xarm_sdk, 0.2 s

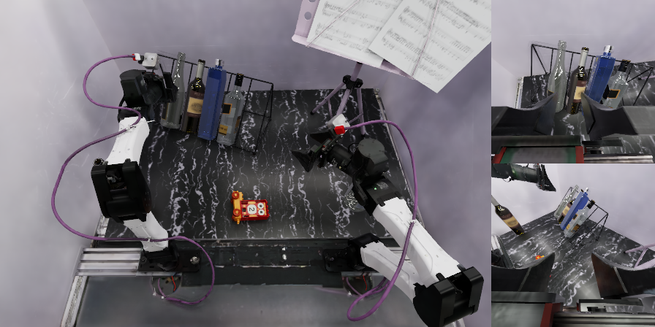R 278 -125 280, 70 71 -7, 71 -71 -3, 82. L 527 317 268, 94 -21 -27, -20 -98 7, 49. Camera -180 33 944, 51 2 -86, 0 -100 -2
right.set_servo_cartesian([278.1, -124.9, 280.0, -159.2, -85.6, 24.4])
right.set_gripper_position(810)
left.set_servo_cartesian([527.4, 317.2, 268.4, 166.4, -73.8, 1.6])
left.set_gripper_position(487)

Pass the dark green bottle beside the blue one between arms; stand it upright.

right.set_servo_cartesian([282.0, -95.8, 269.6, -155.3, -88.1, 27.4])
right.set_gripper_position(819)
left.set_servo_cartesian([556.3, 295.5, 275.6, 166.8, -77.2, -3.9])
left.set_gripper_position(475)
